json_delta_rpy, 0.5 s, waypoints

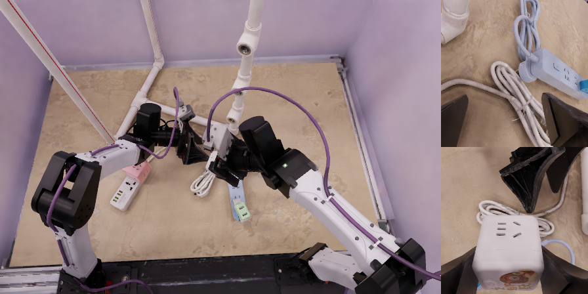R 266 -65 187, 32 69 -65, 92 -38 5, 58. L 364 -14 77, 6 -95 -31, -85 -21 48, 86. Camera -9 -49 909, 41 -2 -91, -5 -100 0

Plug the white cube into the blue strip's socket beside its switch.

{"right": {"position": {"x": -9.9, "y": -22.6, "z": -19.8}, "rotation": {"roll": -15.9, "pitch": 19.0, "yaw": -33.1}, "grip": 0.50}}
